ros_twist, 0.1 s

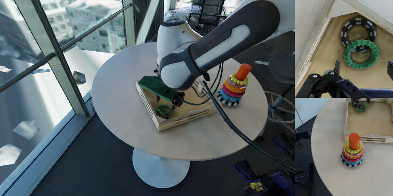R 623 232 44, -2 -2 -100, 93 38 -3, 77. Camera 271 523 549, 60 -34 -72, -48 -88 1

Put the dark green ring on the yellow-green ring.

twist: {linear: {x: 0.011, y: 0.003, z: -0.057}, angular: {x: 0.03, y: -0.04, z: 0.00}}
gripper: {position: 0.077}
